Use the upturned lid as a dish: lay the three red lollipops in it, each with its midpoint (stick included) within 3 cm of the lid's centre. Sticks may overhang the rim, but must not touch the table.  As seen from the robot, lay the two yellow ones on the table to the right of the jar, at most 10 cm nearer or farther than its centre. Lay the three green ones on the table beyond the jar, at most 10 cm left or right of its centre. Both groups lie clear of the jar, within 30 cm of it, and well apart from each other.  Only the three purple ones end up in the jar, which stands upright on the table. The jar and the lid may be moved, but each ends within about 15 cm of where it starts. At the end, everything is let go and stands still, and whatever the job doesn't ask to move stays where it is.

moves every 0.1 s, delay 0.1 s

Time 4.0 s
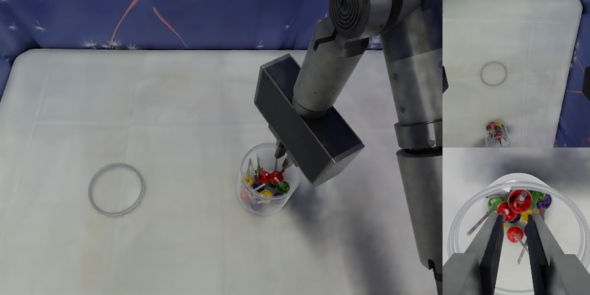C564 R533620307501600501548501413014e568582247 L413546293501596528496472596080e432435203

R502511500e512505503
R501508499e513504505
R504506501
R503506501
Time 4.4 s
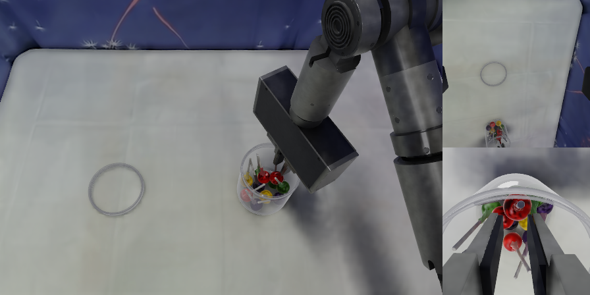C564 R533624307501600501549500413014e571584247 L413546293501596528496472596080e432435203

R503506501
R503506501
R503507501e511502504
R502505501e511501506
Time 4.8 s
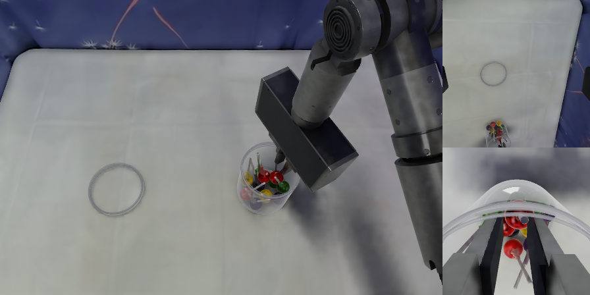C564 R533627307501600500549500413014e572585248 L413546293501596528496472596080e432435203

R506501503
R503500502500501500494
R502500501500500500494
R501500500500500500491
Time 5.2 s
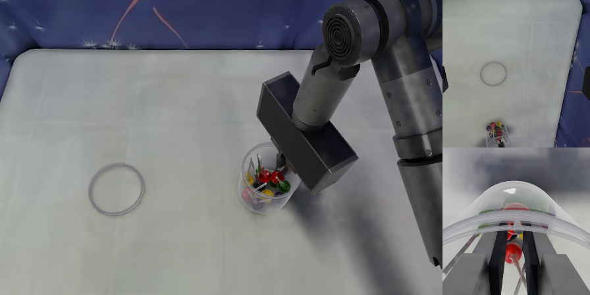C564 R535628307502600500548499413007e575585249 L413546293501596528496472596080e432435203

R501500500500500500493
hold
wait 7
R498494501500500500506
R496489501
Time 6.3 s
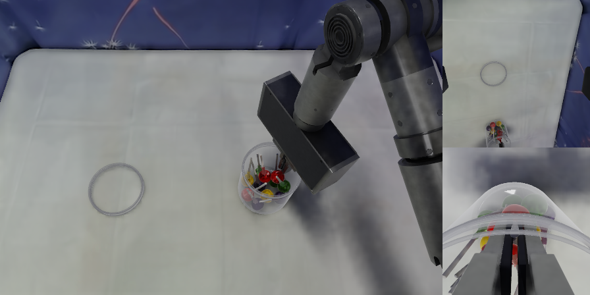C564 R535628307502600500548500413002e575585249 L413546293501596528496472596080e432435203

R494479502
R492472502
R494466503
R495461502
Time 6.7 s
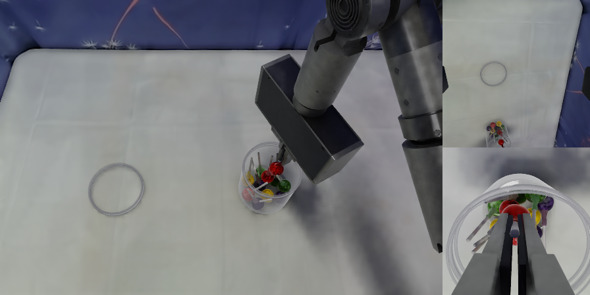C564 R533617308502600500549499413003e572579252 L413546293501596528496472596080e432435203

R497465502
R498469502
R499484501
R499495501
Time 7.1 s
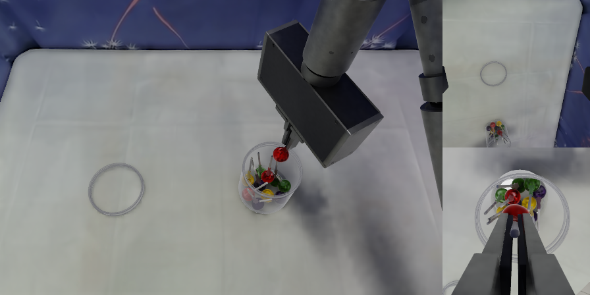C564 R532605309502600501549500413003e571573256 L413546293501596528496472596080e432435203

hold
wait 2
R485500499500503502509
R470499499501505505500
R453501497502508509500
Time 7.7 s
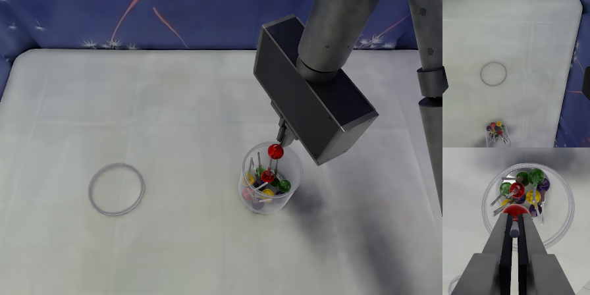C564 R526604308498600501545502411003e567572254 L413546293501596528496472596080e432435203

R443505497503511511500
R437512495502513513500
R435516495501515516500
R438521494500515516500
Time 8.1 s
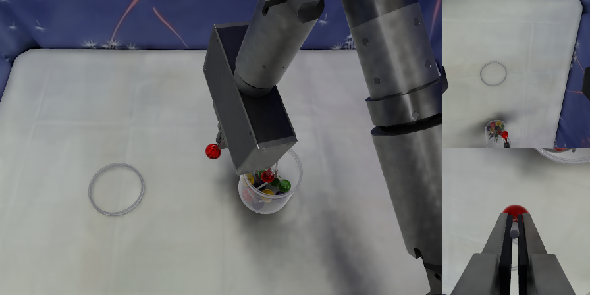C564 R504607307481598507526512404003e561573249 L413546293501596528496472596080e432435203

R440526496500516517500
R443530496499515517500
R446534494498514516500
R450534496498512514500
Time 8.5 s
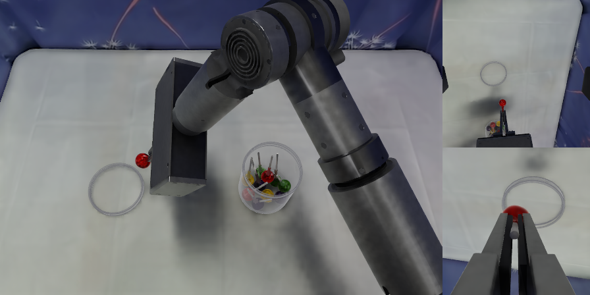C564 R477617306458590514498514401003e561580244 L413546293501596528496472596080e432435203

R456536495497509511500e503507498
R466534496498506507500
R477531499499503503500
R486525499
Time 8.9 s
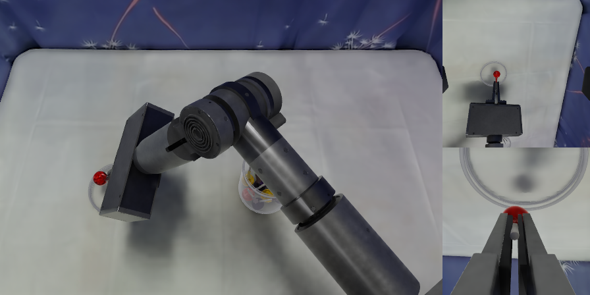C564 R457633303445582515483507402003e562583243 L413546293501596528496472596080e432435203

R495520500
R503515500
R510511500
R509509500
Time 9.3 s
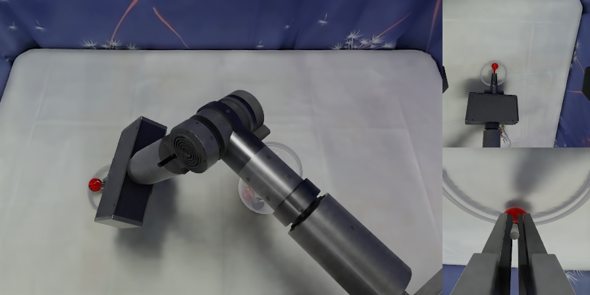C564 R457639303445582516483508402003e564583245 L413546293501596528496472596080e432435203

R507508500
R504505499500500499514
R502503500500500499511
R500500500
